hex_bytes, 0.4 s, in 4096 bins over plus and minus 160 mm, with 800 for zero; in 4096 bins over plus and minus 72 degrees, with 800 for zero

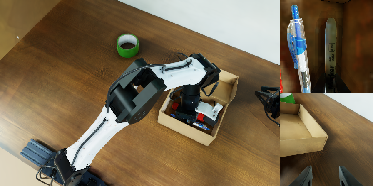R 412 709 382, -55 37 75, 83 14 54, 33. L 164 787 291, 2 88 -47, -42 -42 -80, 10. Camera 811, 0 88 47, 100 0 0

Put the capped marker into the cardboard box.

800800800800800800A808048037FF7FC808804C9B
